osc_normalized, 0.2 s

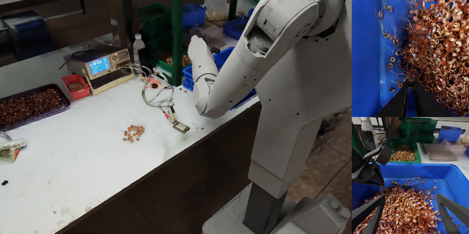R 447 -260 175, 92 -2 -39, -1 -100 4, 89. L 552 -155 77, 2 -43 -90, -100 -2 -1, 11. Camera -349 883 858, 58 -53 -62, -67 -74 0

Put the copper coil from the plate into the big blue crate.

[0.000, 0.000, 0.000, 0.000, 0.000, 0.000, -0.98, 0.049, -0.113, -0.117, 0.012, 0.001, -0.009, 1.00]
